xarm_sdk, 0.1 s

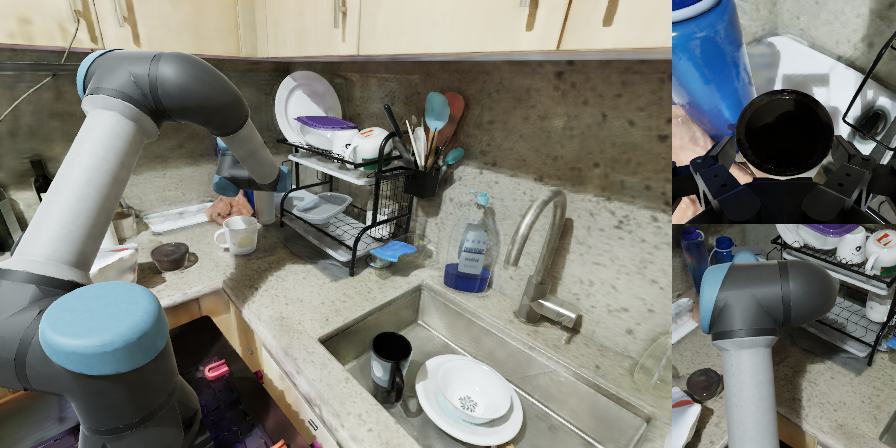R 590 646 323, 59 46 -67, 61 -79 0, 85. Camera -14 -401 700, 62 66 -42, 73 -68 3
arm.set_servo_cartesian([589.9, 646.0, 322.7, -179.6, -47.9, 37.4])
arm.set_gripper_position(848)

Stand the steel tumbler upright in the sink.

arm.set_servo_cartesian([599.4, 651.5, 313.1, -180.1, -47.9, 37.4])
arm.set_gripper_position(450)
